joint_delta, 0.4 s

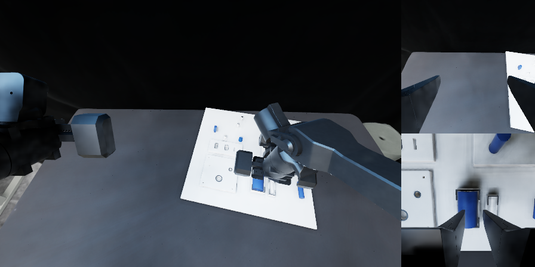R joints 17 103 76 -55 5 29, 346 -157 68, 16 -4 -99, -21 -98 1, 22. L joints -1 69 75 -43 0 0, 354 241 294, 80 -3 -60, -3 -100 1, 86. Camera 157 14 537, 58 2 -81, 1 -100 -2

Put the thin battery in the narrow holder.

R496495502494500493505
